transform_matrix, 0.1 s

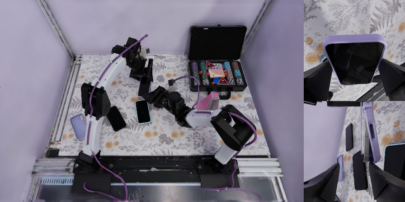R 322 42 153, 71 67 -20, 22 -49 -84, 49. L 433 52 160, 19 -50 -84, -33 -84 43, 75. Camera -171 6 965, 50 1 -87, 1 -100 -1
right matrix: 0.666 0.219 0.713 0.322 -0.557 -0.489 0.671 0.042 0.495 -0.844 -0.204 0.153; gripper: 0.049
left matrix: 0.924 -0.328 0.194 0.433 -0.193 -0.841 -0.505 0.052 0.329 0.429 -0.841 0.160; gripper: 0.075

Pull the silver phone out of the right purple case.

right matrix: 0.666 0.205 0.717 0.323 -0.559 -0.498 0.662 0.040 0.493 -0.842 -0.217 0.150; gripper: 0.050
left gripper: 0.034
